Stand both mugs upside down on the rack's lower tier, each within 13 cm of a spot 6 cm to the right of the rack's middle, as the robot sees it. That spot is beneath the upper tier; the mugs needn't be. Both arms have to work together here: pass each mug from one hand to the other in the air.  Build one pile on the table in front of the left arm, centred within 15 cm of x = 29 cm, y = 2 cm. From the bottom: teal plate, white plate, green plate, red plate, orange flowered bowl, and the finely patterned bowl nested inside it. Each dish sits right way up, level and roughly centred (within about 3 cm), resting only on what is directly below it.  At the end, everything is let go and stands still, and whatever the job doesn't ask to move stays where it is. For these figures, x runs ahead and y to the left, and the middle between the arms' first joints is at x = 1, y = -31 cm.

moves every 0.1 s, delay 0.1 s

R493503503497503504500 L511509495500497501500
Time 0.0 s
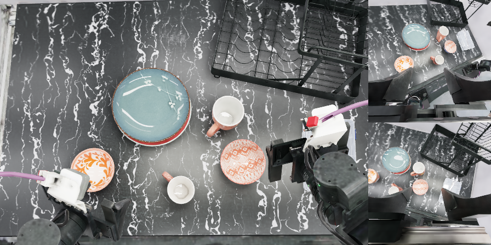C575 R553679291480556580597502523090 L464684266544548576590477463090

R487506506495505508500 L521518491500494502500
R481508508493508511500 L529526488500492503500
R478505509492509514500 L525527493502484503500
R476501509493510516500 L520525501503477503500
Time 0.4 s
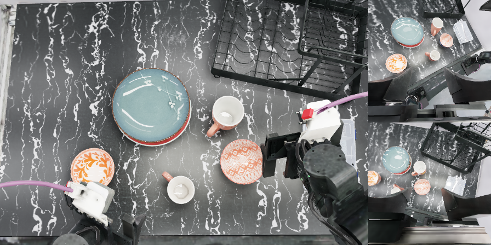C575 R549685292481561577598509517090 L475692258547551572588480457090

R477496510494511517500 L519524502504475502500
R476493510495511518500 L520525501504476502500
R475492510495511518500 L518526500505477502500
R475493509495510518500 L517525500505478502500
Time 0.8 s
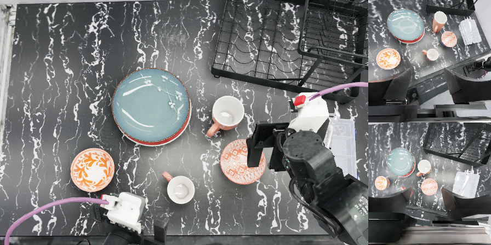C575 R543688295481566573597522505090 L484701256534554577594484470090

R474493510495510518500 L516528502505479503500
R473494510494511518500 L516530504506480503500
R473492511495510518500 L514526505506482502500
R473492511495510518500 L514526508506483502500
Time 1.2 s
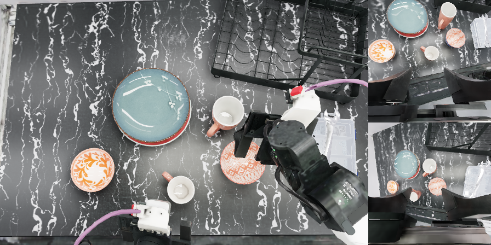C575 R537691298480570569594534493090 L492714255516556581599493485090

R473493511495510518500 L513525511507483501500
R473491511495510518500 L514523514507484502500
R472491513495510518500 L515524516507484502500
R471491513496510519500 L517523518507484501500
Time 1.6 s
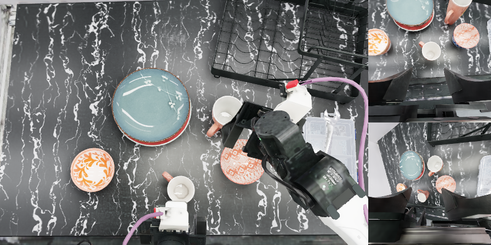C575 R532695299478573564588544481090 L497726256502556583600499498090

R471491513496510518500 L516523520508484501500
R467492515495511520500 L510512517508488500500
R463492517493513522500 L505500513507492499500
R460493519492514524500 L500488509507496498500
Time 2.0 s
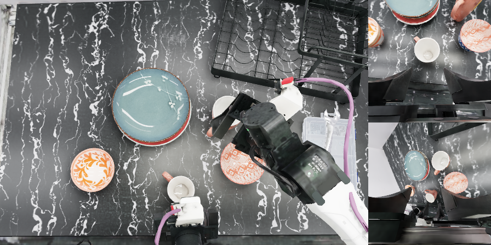C575 R525698302475576560578553467090 L501736258491555583599502510090

R459494519492515525500 L500485509507498498500
R469489514496511520500 L497486509507498500500
R470487513496510519500 L497487508506499501500
R472485513497510519500 L496488507505499502500
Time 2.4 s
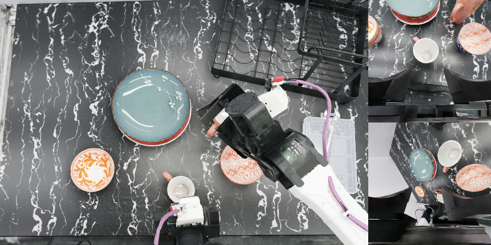C575 R517702305470578556564559452090 L501734259491553584599499511090

R472486514497509518500 L497491506504499502500
R477488512498507514500 L497495503502500502500
R479488510499506512500 L497498501
R480485510500505512500
